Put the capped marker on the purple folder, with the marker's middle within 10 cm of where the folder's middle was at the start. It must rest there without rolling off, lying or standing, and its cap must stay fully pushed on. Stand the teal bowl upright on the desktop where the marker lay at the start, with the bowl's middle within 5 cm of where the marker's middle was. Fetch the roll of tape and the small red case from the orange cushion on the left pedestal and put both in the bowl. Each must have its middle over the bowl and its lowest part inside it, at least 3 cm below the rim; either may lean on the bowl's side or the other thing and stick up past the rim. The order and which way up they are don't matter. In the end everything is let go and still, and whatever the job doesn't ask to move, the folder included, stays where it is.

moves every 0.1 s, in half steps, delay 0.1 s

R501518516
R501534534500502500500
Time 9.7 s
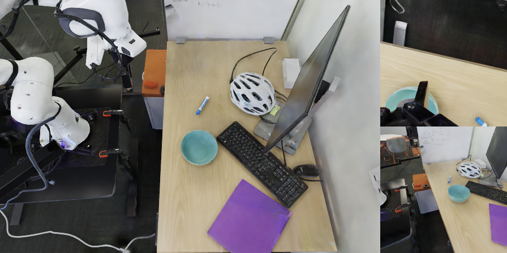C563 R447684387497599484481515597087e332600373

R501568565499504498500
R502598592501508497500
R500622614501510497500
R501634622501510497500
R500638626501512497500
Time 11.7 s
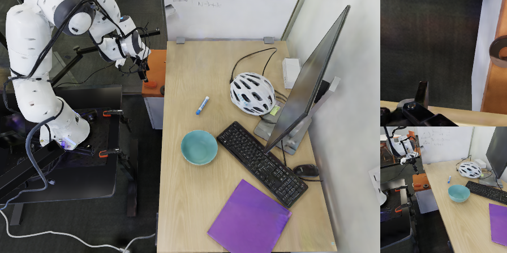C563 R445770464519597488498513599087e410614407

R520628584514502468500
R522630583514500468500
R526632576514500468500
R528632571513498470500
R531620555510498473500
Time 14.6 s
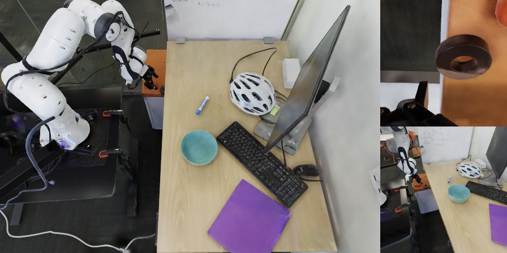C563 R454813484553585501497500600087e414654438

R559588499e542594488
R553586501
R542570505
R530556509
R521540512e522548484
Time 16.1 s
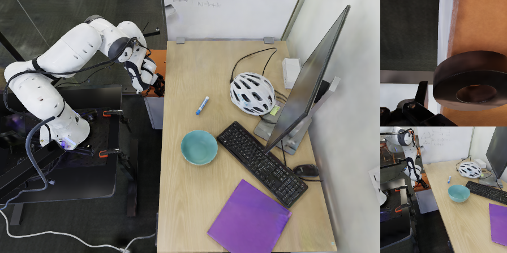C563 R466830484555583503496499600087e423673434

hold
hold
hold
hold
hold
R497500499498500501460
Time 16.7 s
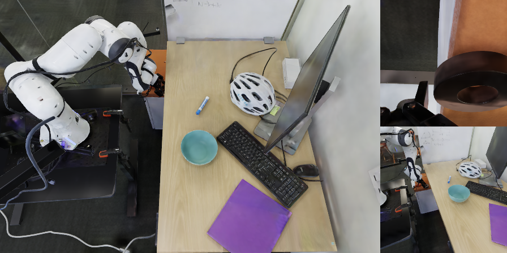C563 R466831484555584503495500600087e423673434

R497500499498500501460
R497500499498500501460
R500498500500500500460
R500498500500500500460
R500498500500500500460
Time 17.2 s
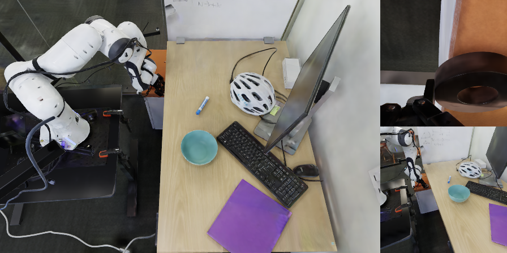C563 R466831484555584502496501600076e423673434

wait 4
R489476499
R480454498499500503490
R463414496495502510490
R448376490493504517490
R437346481489504525490e504340461
R432330468489504529490e502324444
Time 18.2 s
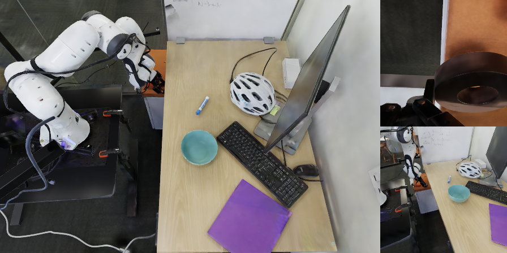C563 R462823486551586499498502600076e423666433

R430330443486504528490
R430336424486504526490
R433346407485502524490
R436352399486502520490
R453358387486502515490
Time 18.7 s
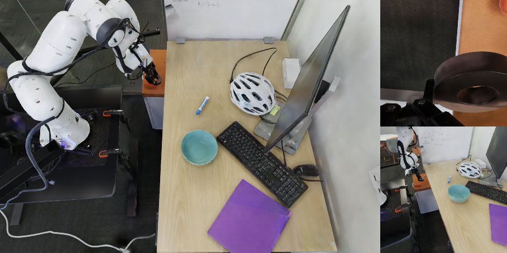C563 R451798480535593490501510599076e422641424

R470362379489502512490
R491366372490500508490
R504370368492500507490
R517374368495500504490
R523376368497500503490
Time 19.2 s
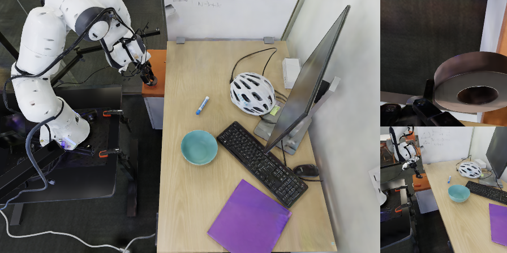C563 R450778462527595483501517598076e417620410

R532380365
R538384363500502500490
R547392358
R555400355501502497490
R563410350503504497490
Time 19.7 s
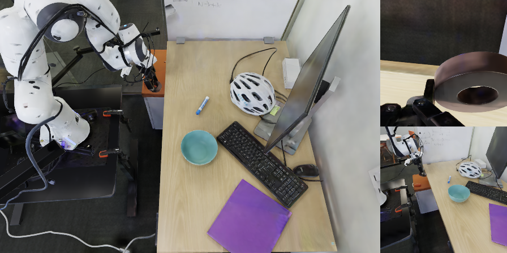C563 R459761439524595481502519598076e407606394

R570418345506504498490
R579428345508506497490
R583436345509506497490
R587446346511506496490
R589454350512506498490
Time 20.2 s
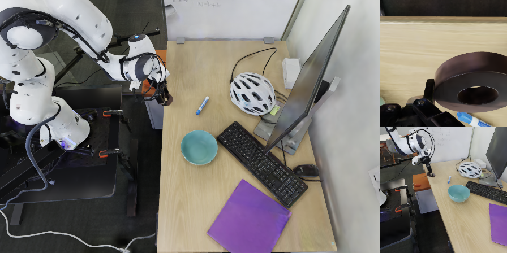C563 R475749410523596483506516599076e400600381

R593462350512506498490
R599468355512506498490
R608476358511506496490
R613486360514506497490
R615506364514506497490
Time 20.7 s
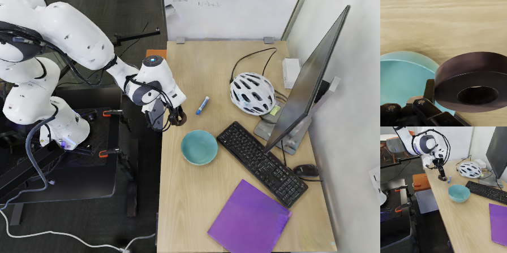C563 R493743381522597489512508599076e401600372

R616520368515506499490
R601544394513506500490
R590562415511504501490
R562586454507502502490
R543602483e585570476
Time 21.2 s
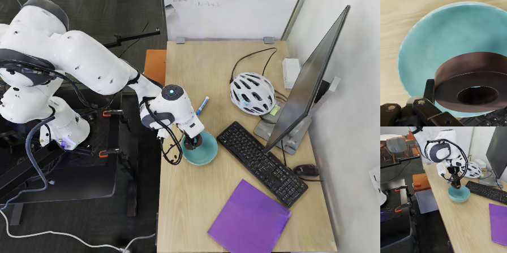C563 R509748357521598495516502599076e411607360

R530604501e580568492
R520600504
R518580504
R519562500
R518542496
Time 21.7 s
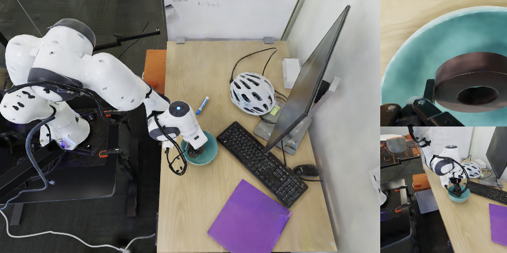C563 R511766356520598498516499599076e423618357

R516528497
R513516496
R512506498
R512500498
R510498499
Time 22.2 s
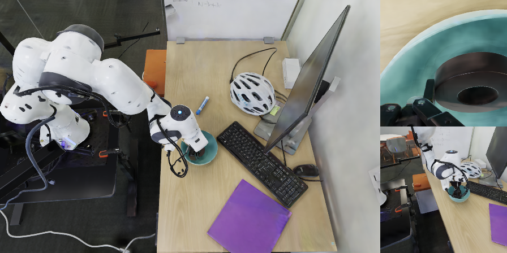C563 R512771356520598498516499599076e427622358

R508498499
R508500499
R506500500
R504500501
hold
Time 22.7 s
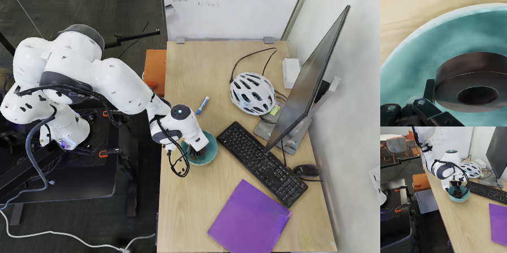C563 R513770356521598497516500599076e427622358

hold
hold
hold
R500500500500500500514
R500500500500500500512
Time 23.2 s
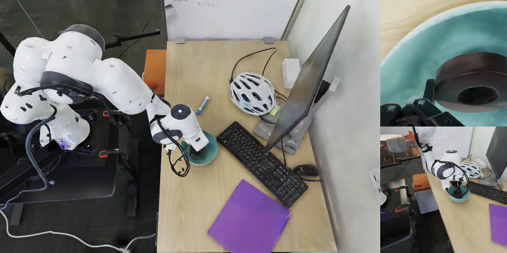C563 R513771356521598496516500599076e427622358

R500498500500500500512
R500498500500500500507
R498476501
R498454501
R496412501
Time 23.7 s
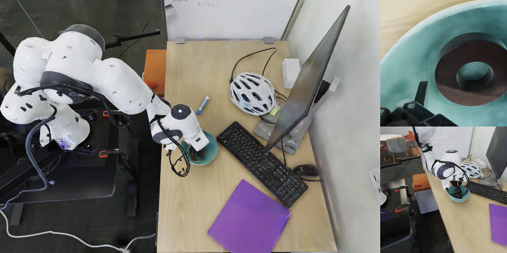C563 R514770355521598496516500599088e427621358

R492376501
R477366506
R459368516501500508500
R427394554504496511500
R405420587505494515500
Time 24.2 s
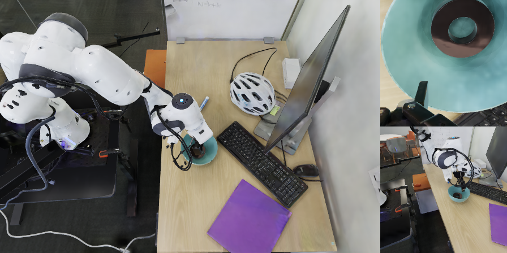C563 R518752357524597496518499598088e418613358

R383450622508494516500
R370472639508494518500
R364490647508494518500
R364500647506496519500
R365508643506498519500
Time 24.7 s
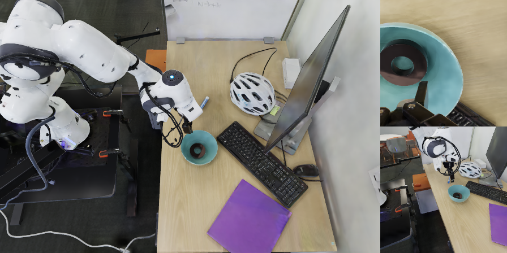C563 R503746381518598503514494599088e409605365

R368510640506500519500
R367514631508502516500
R370516626508502516500
R371520617507504515500
R375524612506504513500
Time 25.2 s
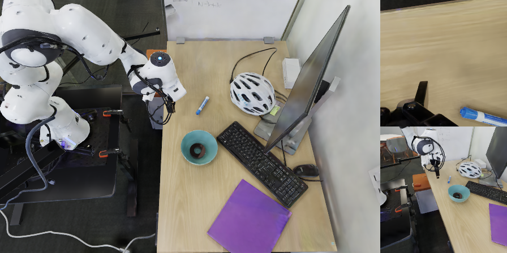C563 R482751410507599510513489599088e406603373

R377528605508506512500
R380532600508506512500
R385540596508506512500
R391548596508506512500
R402558598508506512500
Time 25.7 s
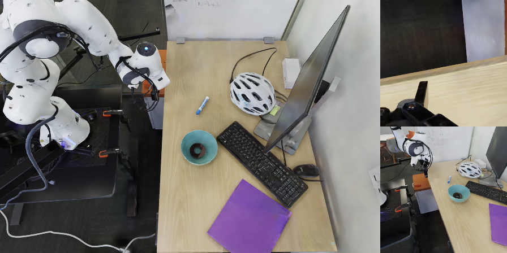C563 R461757431500599514515486598088e407603380

R412564597506508513500
R433576596504506511500e553550581
R451586599501506510500
R474596604496506508500
R486604608494506506500
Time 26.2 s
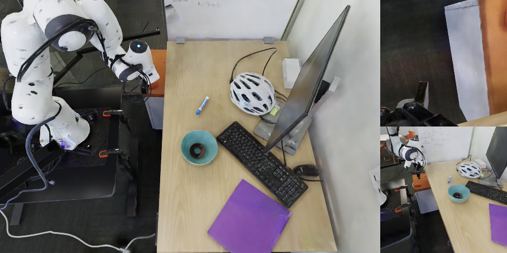C563 R447769450494598517518484597088e415611393

R491608611493506504500
R492610613492506503500
R488610614491506499500
R485606613491504497500
R483602611490504495500
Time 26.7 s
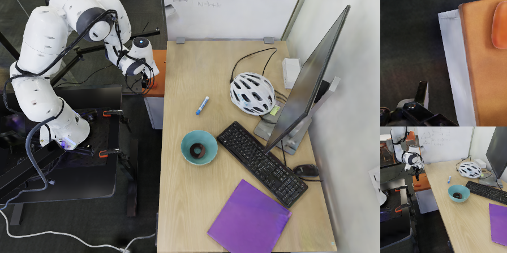C563 R443787470494599512520489597088e418626415

R480596608489504493500
R483584592490504495500
R484574577490504495500
R489558554491504499500
R492544539490504501500
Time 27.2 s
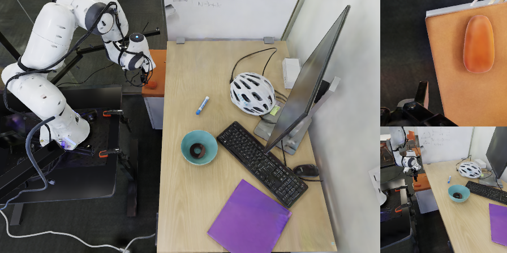C563 R438802489500600508519492598088e411641434

R496532525491504503500
R496524518492504503500
R494516508492504503500
R494512500493504504500
R492508494493504504500
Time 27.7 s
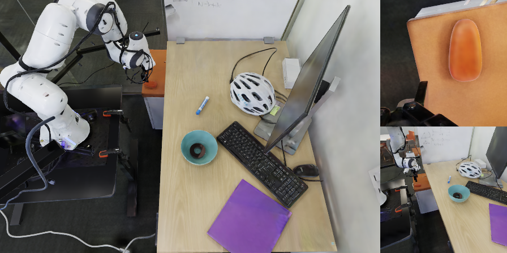C563 R438807495502600506519493598088e408647440

R491506492496504506500
R492504490496504506500
R490504491496504506500
R491504492496504506500
R492502496
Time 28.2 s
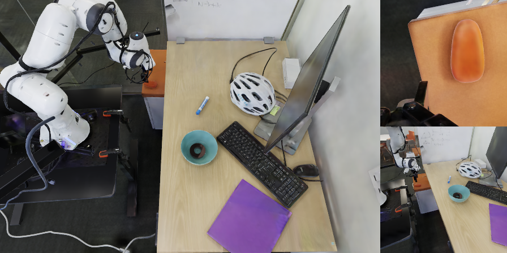C563 R438808494501600505521495598088e408647440

R494500500
R496500501
hold
hold
hold
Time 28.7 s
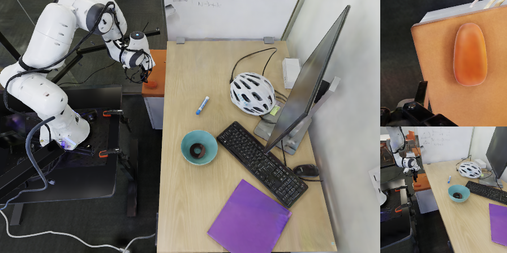C563 R437808494500600504522496598088e408647440

hold
R499520504504496499485
R497540509506494498485
R498572513507492496488
R501596521509492495500
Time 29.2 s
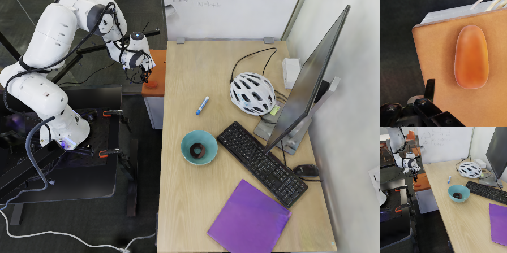C563 R437810494499600504519497598074e408650441

R504600520509494495500
R507596521509496495500
R509576520507498496500
R509560520507498496500
R509542520507498496500
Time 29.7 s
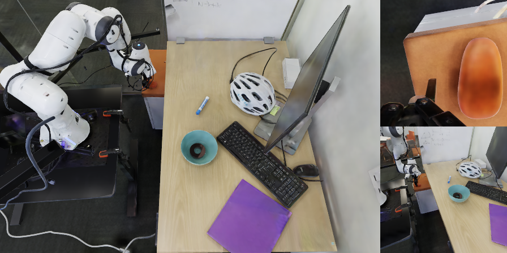C563 R436825494499600505517495598073e409663443

R508532518506498494500
R507520515506498494500
R506512513505498496500
R506506511505498496500
R505502509505498496500
